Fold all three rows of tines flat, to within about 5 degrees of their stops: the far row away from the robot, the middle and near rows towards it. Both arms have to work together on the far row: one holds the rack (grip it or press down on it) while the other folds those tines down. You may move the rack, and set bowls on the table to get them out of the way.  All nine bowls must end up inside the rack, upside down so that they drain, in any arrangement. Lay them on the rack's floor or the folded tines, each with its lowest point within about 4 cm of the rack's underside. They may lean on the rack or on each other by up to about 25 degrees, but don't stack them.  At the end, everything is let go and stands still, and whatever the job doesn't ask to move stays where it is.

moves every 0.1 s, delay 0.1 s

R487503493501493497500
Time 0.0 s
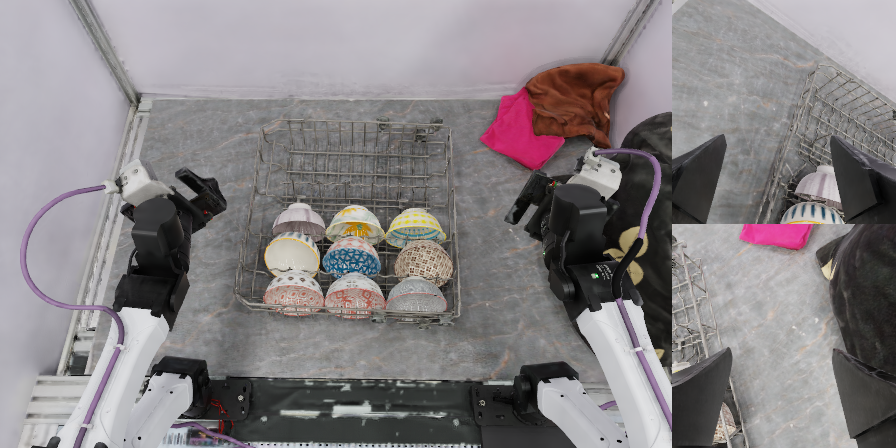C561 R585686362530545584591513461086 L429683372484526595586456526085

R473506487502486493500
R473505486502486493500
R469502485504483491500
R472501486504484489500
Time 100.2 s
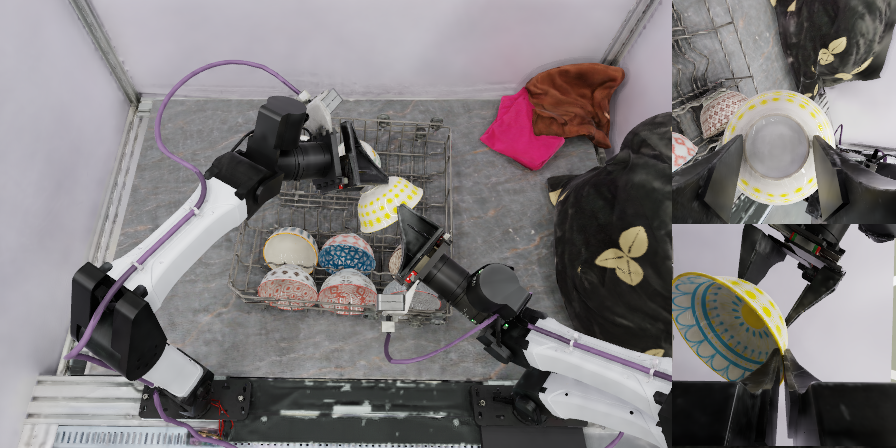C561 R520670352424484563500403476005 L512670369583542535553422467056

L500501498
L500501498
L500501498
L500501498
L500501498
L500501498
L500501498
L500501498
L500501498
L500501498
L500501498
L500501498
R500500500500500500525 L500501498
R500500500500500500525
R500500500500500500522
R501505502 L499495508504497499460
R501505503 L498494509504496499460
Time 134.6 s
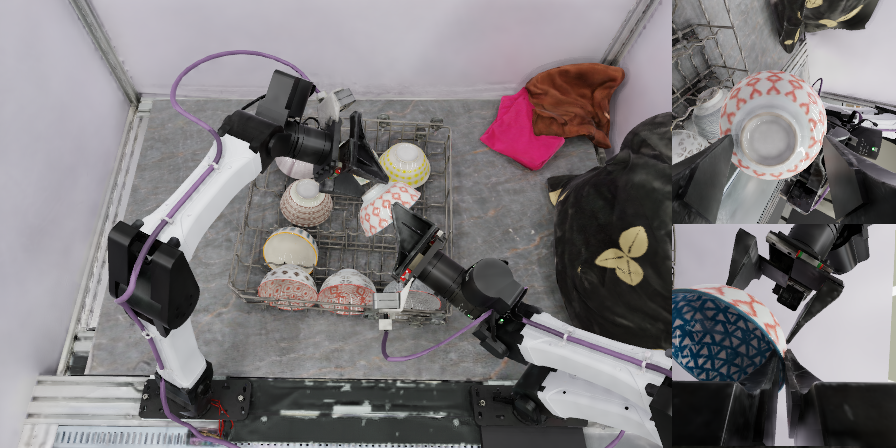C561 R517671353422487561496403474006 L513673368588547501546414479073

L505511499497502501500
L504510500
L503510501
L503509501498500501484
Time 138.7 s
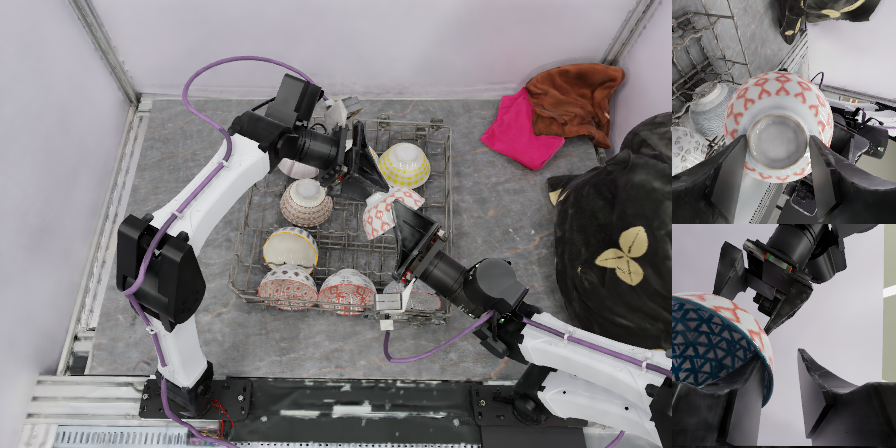C561 R517669352421484559499404472029 L515677367588548496547413482050

R503508505497504498500 L497497504
R503507504497504498500 L498498504
R504508504497504498500 L498497504
R514509496497503499500 L495497507
R523510488498503499500 L492496509
R533514480495505500500 L487497515504499502490
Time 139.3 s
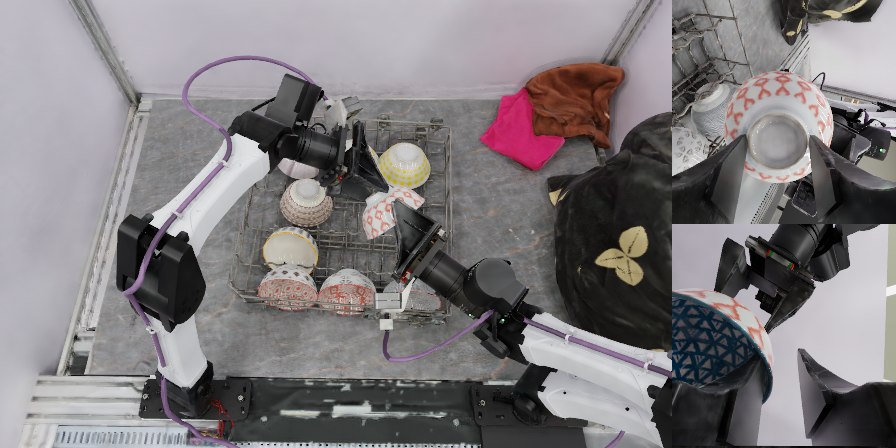C561 R518669352422485560497404473029 L514677367588548496547414481050

R540520475492507502500 L483501522507498505490
R531524483492507501500 L483506524506497506490
R526535490485510501500 L484518528510496512490
R520556496476513498500 L490519525513498515490
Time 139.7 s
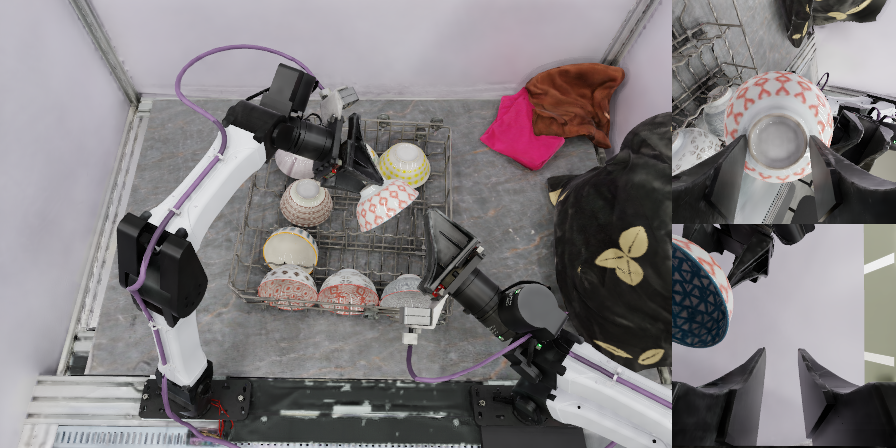C561 R530660344428473564506406467029 L511676371586551499549416476050

R520573498468515496500 L495517525519500517490
R527572496467518498500 L496516527521500519490
R533570498467521499500 L498519526522500520490
R534569498468522499500 L498520527522500521490
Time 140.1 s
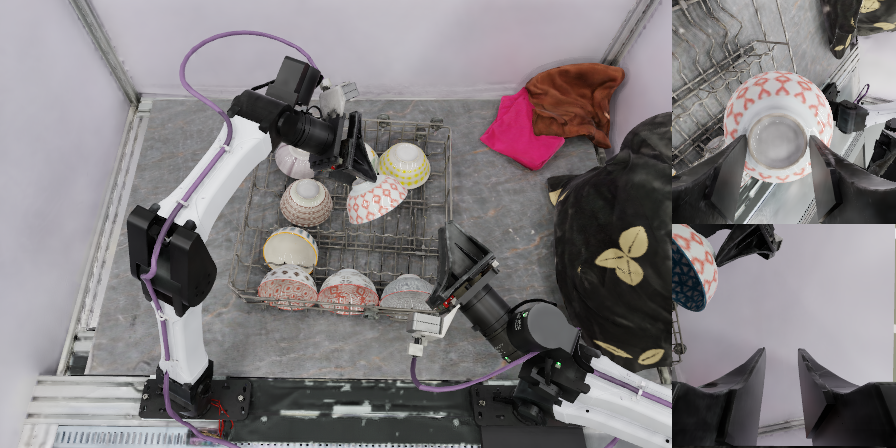C561 R537665339437479575512402484029 L509682377576564508562431463050

R534569497468522498500 L497521529523499521490
R537560495470523500500 L495519531523499521490
R538551493472523502500 L495518534524499520490
R539546492473524503500 L496517536525499520490
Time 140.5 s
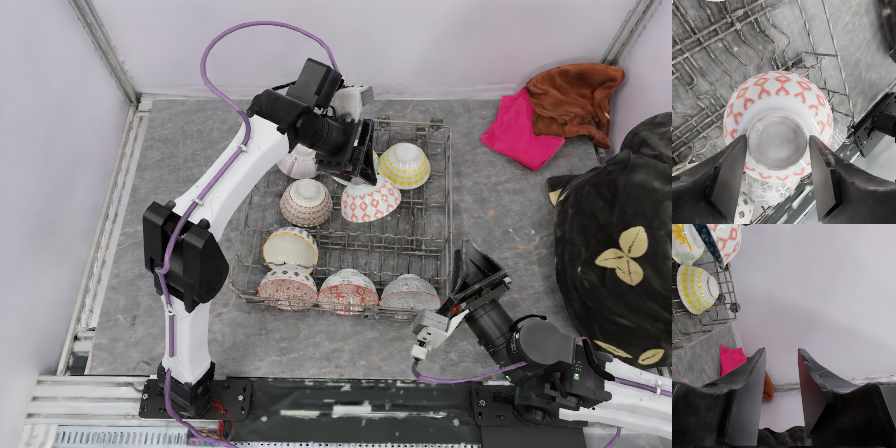C561 R545677337452498587518402507029 L509689382562576519573453450050

R533542494477521501500 L496519537523498516490
R526539496481518498500 L499519537520498512490
R519537498485514496500 L500516536517497508490
R513533497487510495500 L500518531514497506490
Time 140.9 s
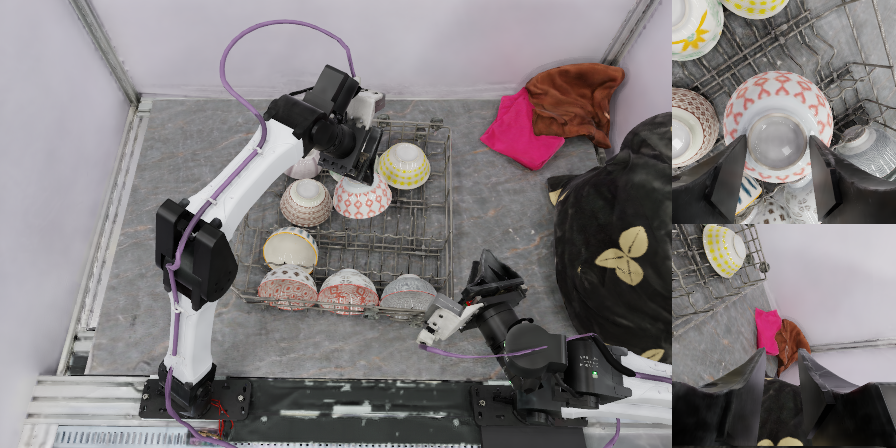C561 R553682335467512594529407522029 L508695388550581531577475442050

R510528497490507496500 L500519526511497505490
R508523497492505496500 L502516520509498503490
R506521498494503495500 L503512517508498501490
R505520498495502494500 L504510516507497499490
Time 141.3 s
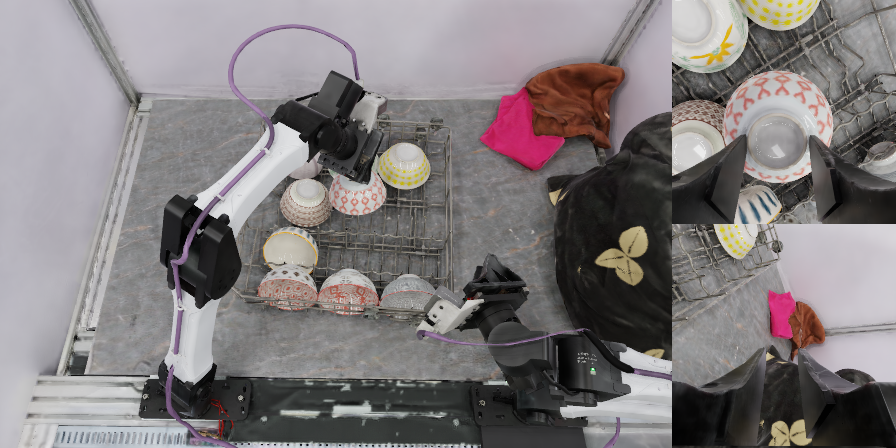C561 R555685334473518595533409527029 L507700393544582536579484440050

R504518498496502493500 L504510514506497499490
R503517499496502493500 L504508513506497499490
R503517499496502493500 L505507513506497499490
R503515499497501494500 L504506512505497498490
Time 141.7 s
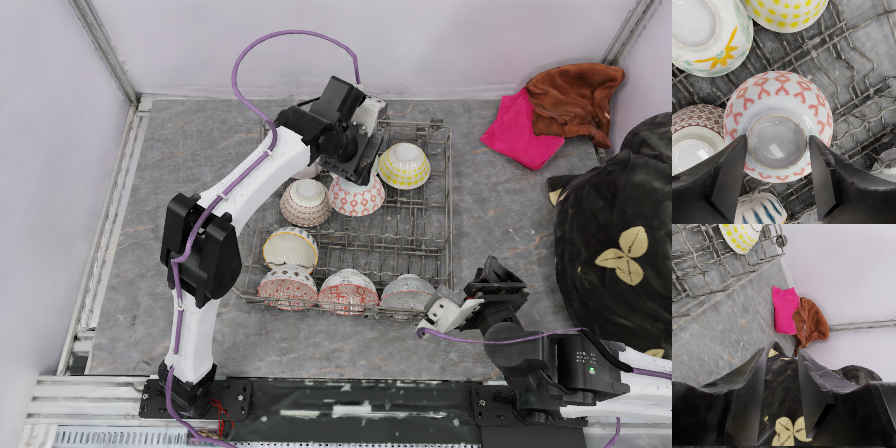C561 R555687334475521595533410529029 L507703394543582538579486440050

R503511499498501496500 L504504511505497498490
R502507499 L504502511504497498490
R501505499 L504501511504497498490
R500503500 L504500511504497498490
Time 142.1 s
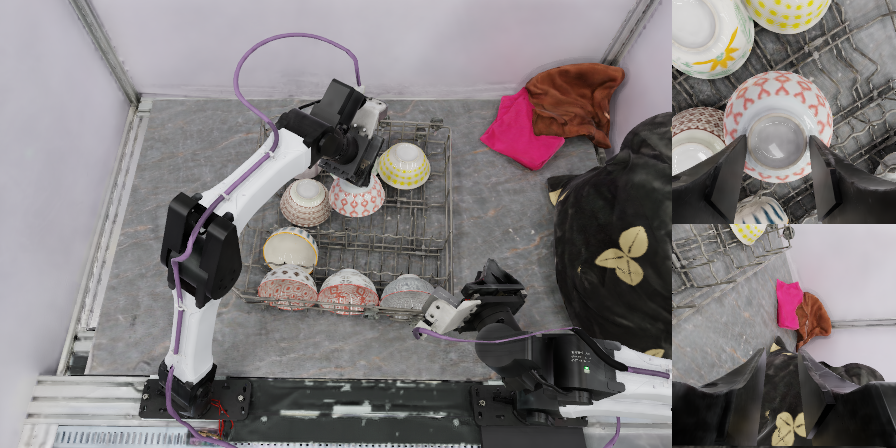C561 R556689333477524594530410530029 L507705394543582538579486440050

R500502500 L504500511504497498490
R500502500 L503499510504498498490
R500502500 L502499507503498498490
L501500504
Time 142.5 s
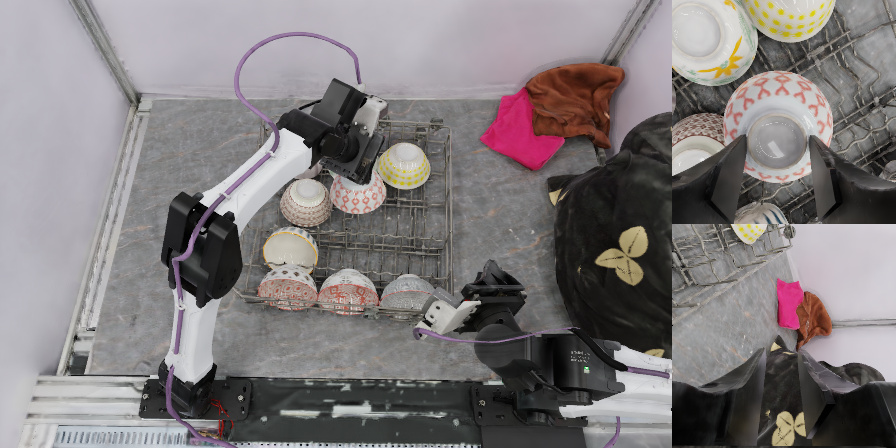C561 R556689333477524594530410530029 L508704396544580541579487440050

R500502500
R500502500
hold
hold
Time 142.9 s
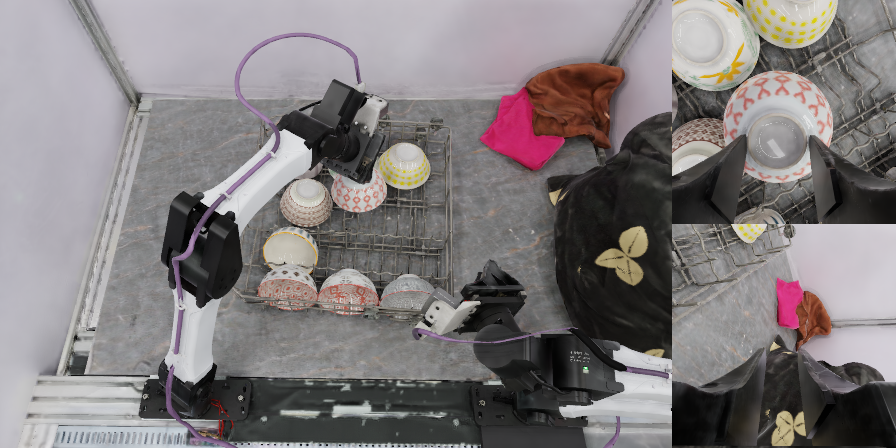C561 R556690333477524594529409530029 L508705397544579542579488441050

hold
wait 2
L500510500498500501490
L502521502497501502490
L502531502497501502490
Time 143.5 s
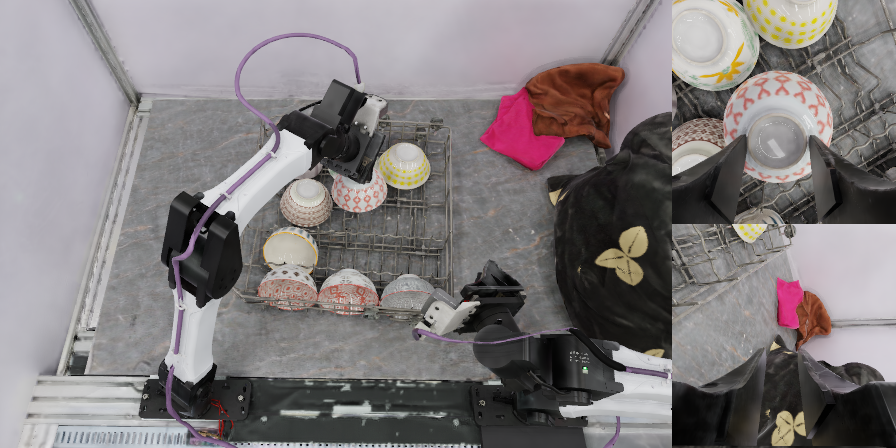C561 R556690333477524594529409530029 L508705397544579542580487441050

L502540502497501502490
L501541500
L502534502
L503522504
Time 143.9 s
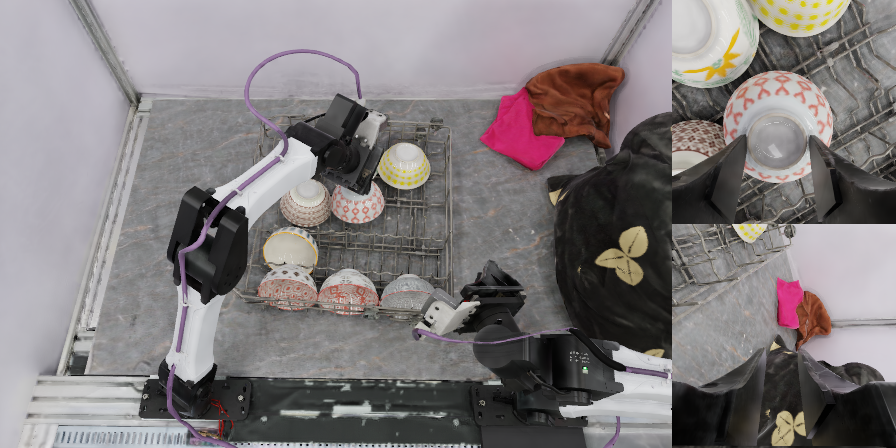C561 R556690333477524594529409530029 L508716396542582539580487441050

L503515505
R496500501 L502510503
R493500502499500500500 L501508502
R479502505497500499500 L501506501500501500524
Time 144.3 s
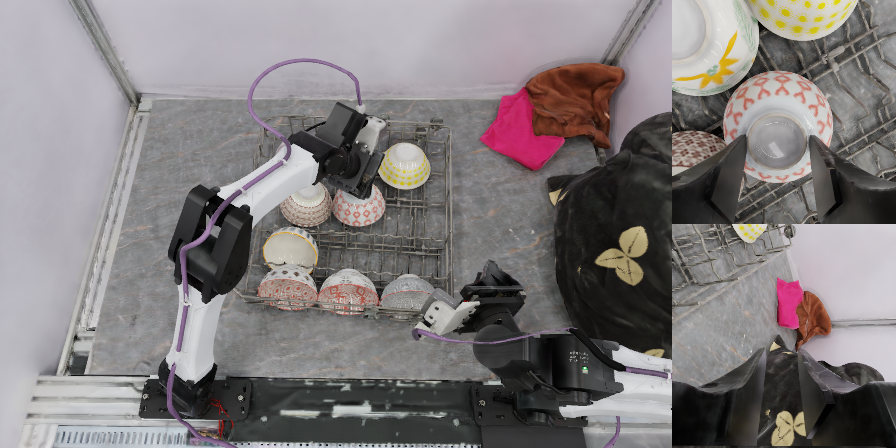C561 R556690333477524594529409530029 L509720397543581540580487441050

R466503508496500498500 L501505500500501500524
R458501510495500499500 L501505500500501500523
R452496511494500503500 L499502498
R449489512494500508500 L498498496
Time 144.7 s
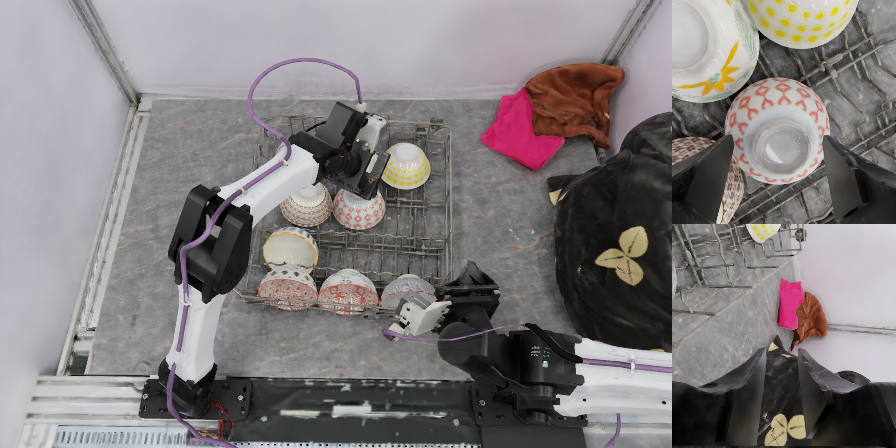C561 R548695335481530593517407533029 L509719398544580542580487441073

R447487512494500511500 L498494496
R457489510494500511500 L498493496
R457491510494500510500 L495481496
R457491511494501510500 L494469497500500501500
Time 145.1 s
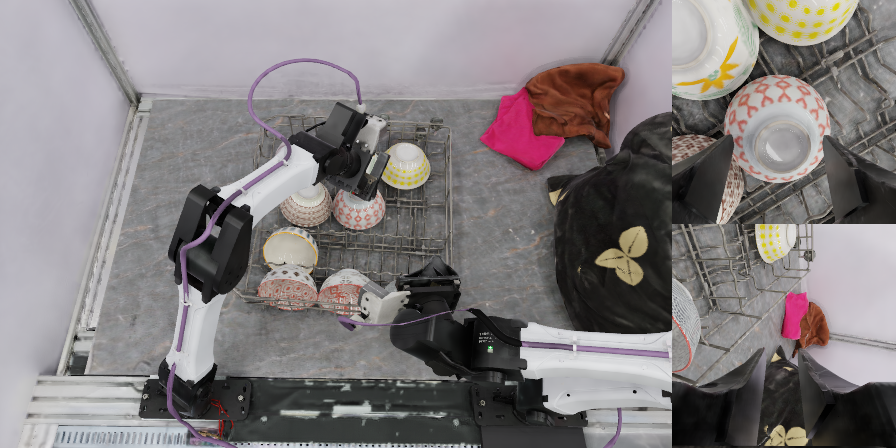C561 R535695338482535592514408538029 L509720397543581541580487441073

R450491512493501509500 L493458497
R458493511494501508500 L492460497
R459494510494501507500 L482455495504499499500
R459494511493501507500 L472452493507499498500
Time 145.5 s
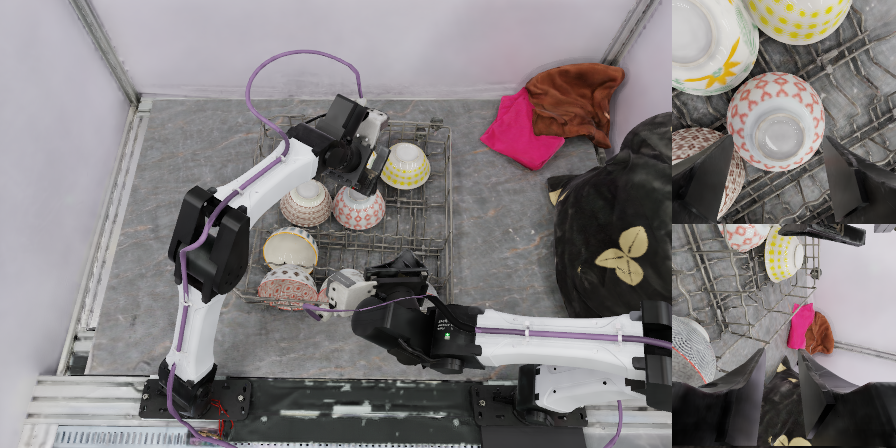C561 R523696341483539591514410541029 L509715397543581540580487441073

R452494513493501506500 L463448492509498498500
R461496511493501505500 L467456494508498498500
R464497510493501503500 L468460496508499499500
R463497510492502502500 L468466495508499499500
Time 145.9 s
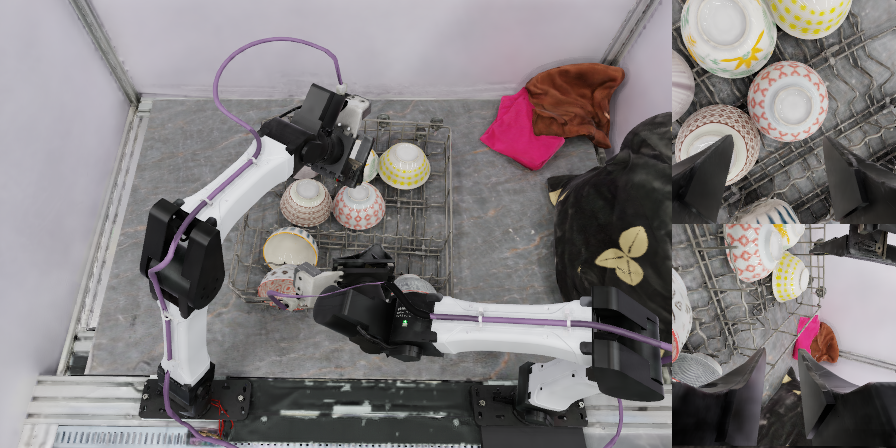C561 R510696344483542589515412545029 L501702396544576547581488443073

R457496513492502502500 L463468492508499500500
R465498511492502502500 L468469494508499499500
R468500510492501501500 L469462495510499498500
R467499510492502501500 L469462495510500498500
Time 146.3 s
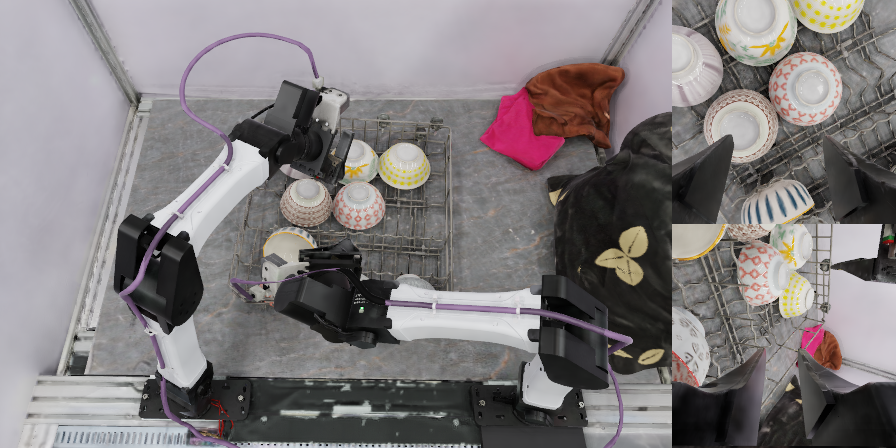C561 R497697347485546587515414548029 L491694394543573553583491445073

R459498513491502501500 L465463493510500499500
R467499511492502501500 L471468494508500499500
R471502511492502500500 L471467493508500499500
R472501510491502499500 L471468491508501499500
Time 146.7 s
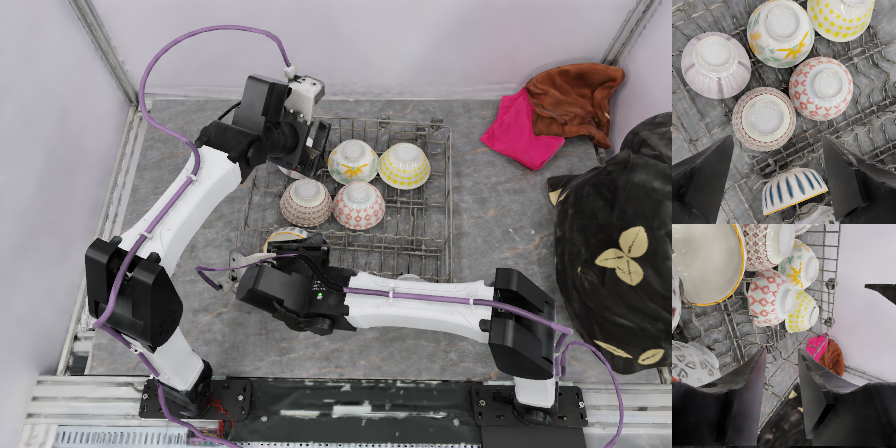C561 R485698350486550585514416552029 L482684394543567561585494447073

R464499512491502500500 L466469490508500499500
R471500511492502500500 L470473490507500499500
R483510510491502498500 L475474491507501499500
R494516510491502497500 L482480491506501499500
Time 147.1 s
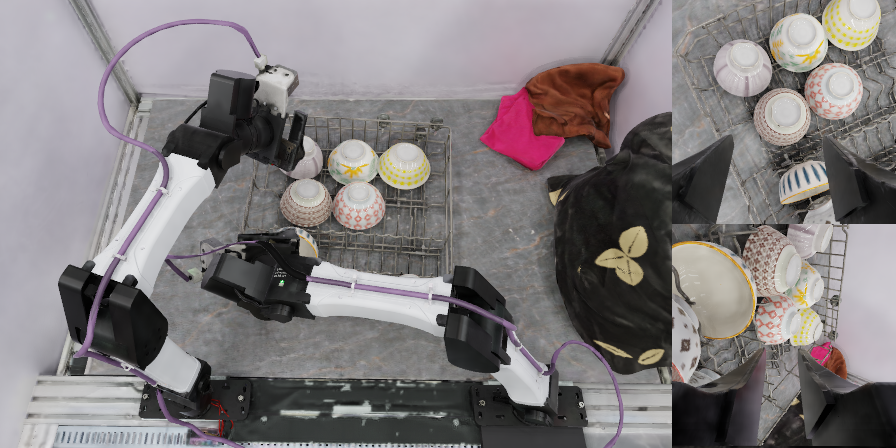C561 R472699353487554583513418555029 L472675393542561567586496449073

R495517512492502499500 L484485492506501499500
R496516512493502500500 L485486493506501500500
R496512510493502501500 L487485495506501499500
R496504508495502503500 L491485497506502500500
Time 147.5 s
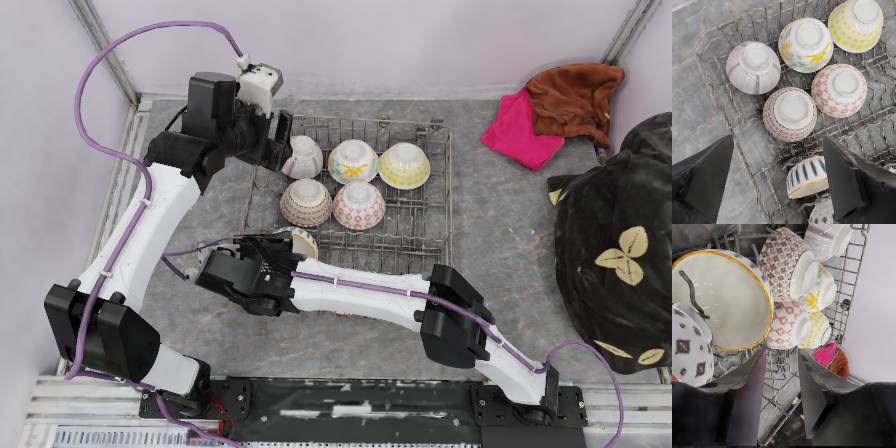C561 R471706355491558581510420559029 L468672391542558570587497450073

R497501507495502503500 L495490498504502500500
R500500506496502503500 L498493498503502500500
R500502507496502503500 L498495498
R501504508496502503500 L498495498
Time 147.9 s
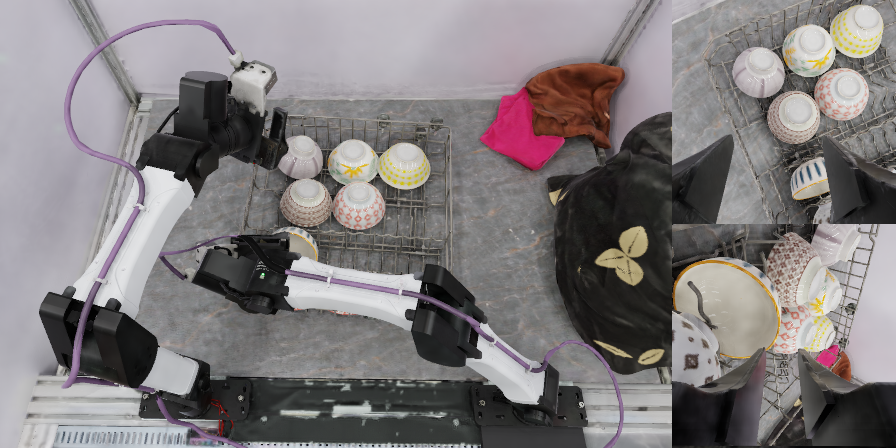C561 R469708356491560580509421560029 L466670391542555572587498450073

R501506508495502503500 L498495497
R501506508495502503500 L498495497
R500504507496501503500 L498496498
R500501505497501504500 L499498499
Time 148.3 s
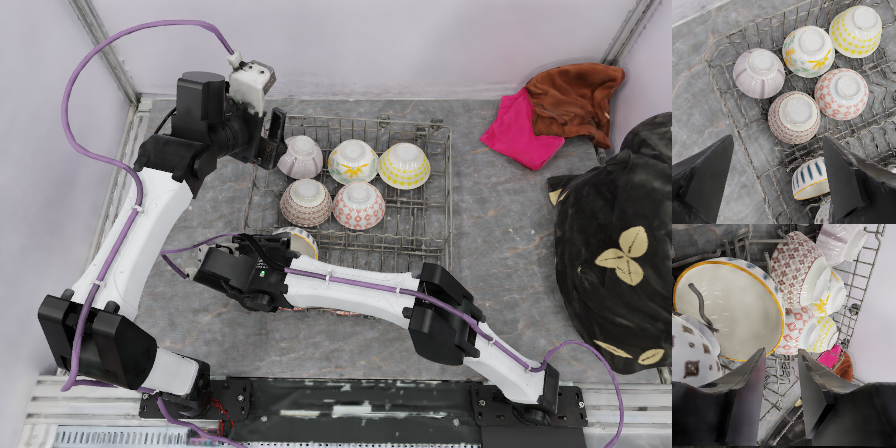C561 R470710357492561579509422562029 L466669391543554572586499449073

R499499505497501504500
R500499504497501504500
R501499504497501503500
R501499504497501503500
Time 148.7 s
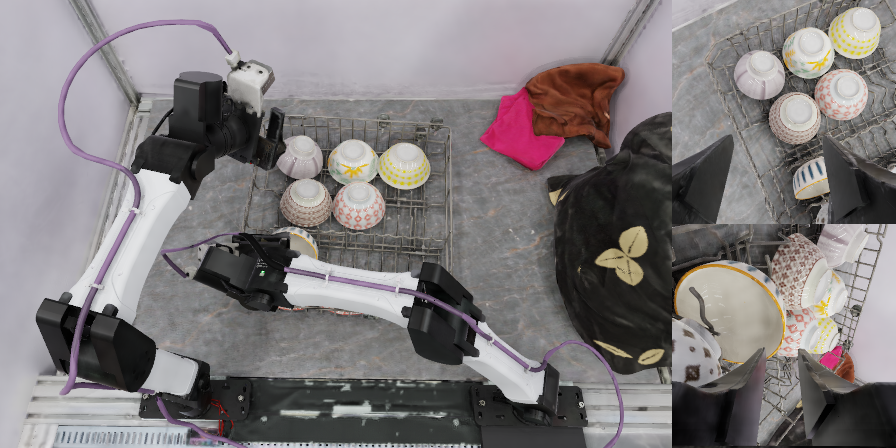C561 R469710357491561579509422562029 L466668391543554572586499449073

R501498504497501503500
R501497503498501503500
R500497501
R499496499
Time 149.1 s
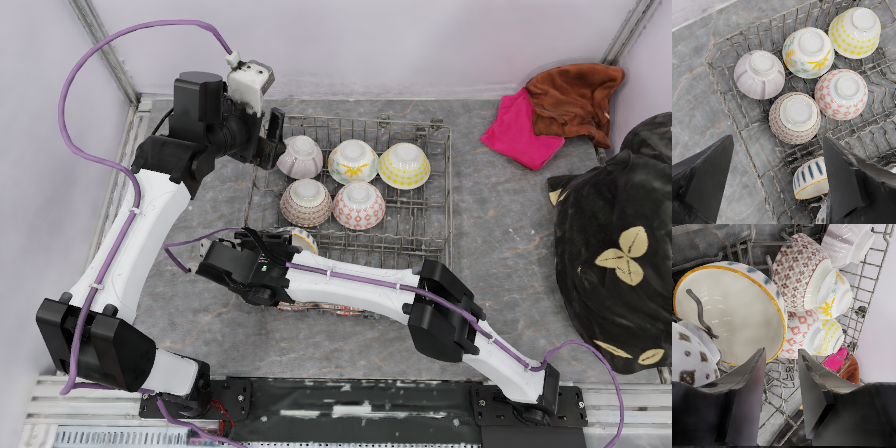C561 R470711358491563577511424564029 L466668391543554572586499449073

R499495498
R499495499
R499495499
R503497501502498500500
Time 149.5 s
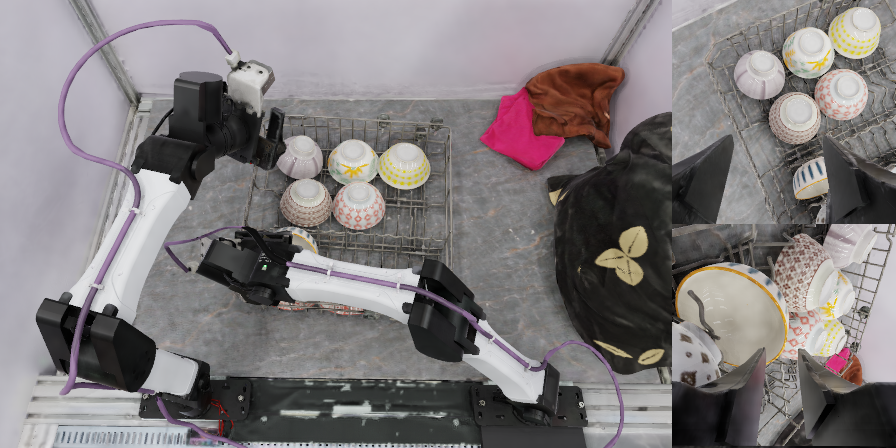C561 R470712358491564577512424564029 L466668391543554572586499449073

R507500502504496499500
R507500503504496499500
R504496504504496499500
R498495511503499501500
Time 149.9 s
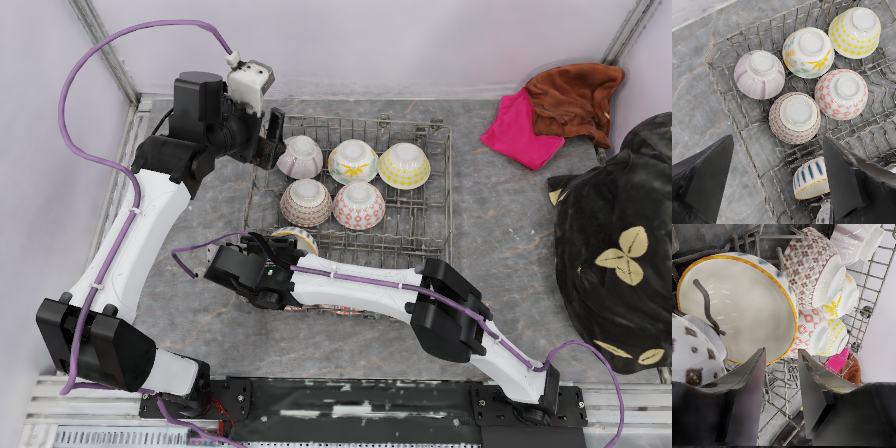C561 R472714357491563577509424564029 L466668391543554572586499449073

R498499516
R500506522502502499500
R499512526502503498500
R497516524501503498500
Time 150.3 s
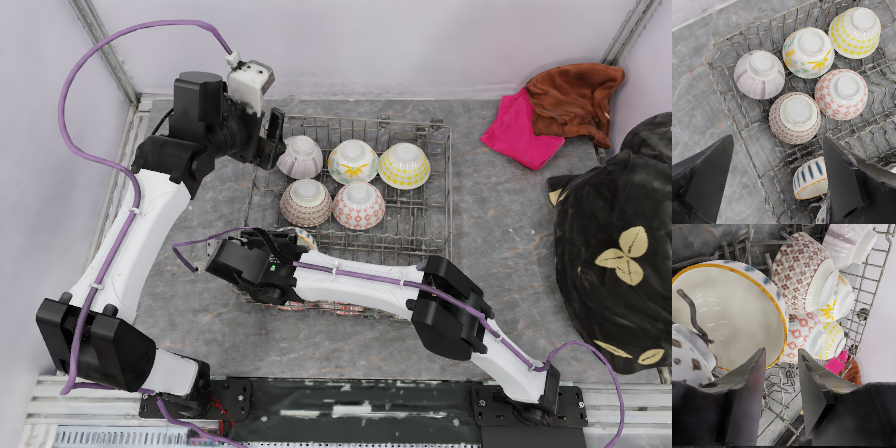C561 R472713361490562578512423563029 L466668391543554572586499449073

R496520521501502497500
R498517513501501496500
R497511508501500497500
R497506505502500498471
